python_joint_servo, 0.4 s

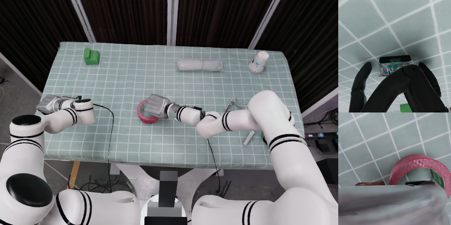R joints 73 -109 8 -60 -69 25 -40, 410 61 28, 0 -1 -100, 33 95 -1, 38, tips -16 94 122, -26 127 146, -26 81 88, -40 81 72, -64 78 78. L joints -44 -105 -37 -44 -13 70 54, 411 490 12, 38 -18 -91, 43 90 0, 77, tips 32 82 131, 47 147 140, 40 80 82, 53 81 64, 67 81 50. Camera 5 5 865, 44 1 -90, 5 -100 2
right.servo_j([1.271, -1.906, 0.138, -1.047, -1.210, 0.440, -0.702])
right.gripper.move(0.038)
right.move_thumb(-0.016, 0.094, 0.122)
right.move_index(-0.026, 0.127, 0.146)
right.move_middle(-0.026, 0.081, 0.088)
right.move_ring(-0.040, 0.081, 0.072)
right.move_little(-0.064, 0.078, 0.078)
left.servo_j([-0.769, -1.840, -0.650, -0.776, -0.220, 1.224, 0.937])
left.gripper.move(0.077)
left.move_thumb(0.032, 0.082, 0.131)
left.move_index(0.047, 0.147, 0.140)
left.move_middle(0.040, 0.080, 0.082)
left.move_ring(0.053, 0.081, 0.064)
left.move_little(0.067, 0.081, 0.050)

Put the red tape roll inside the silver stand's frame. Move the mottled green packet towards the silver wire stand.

right.servo_j([1.266, -1.904, 0.135, -1.050, -1.208, 0.442, -0.705])
right.gripper.move(0.045)
right.move_thumb(-0.016, 0.095, 0.121)
right.move_index(-0.026, 0.126, 0.146)
left.servo_j([-0.769, -1.840, -0.648, -0.776, -0.217, 1.224, 0.935])
left.gripper.move(0.076)
left.move_thumb(0.032, 0.081, 0.131)
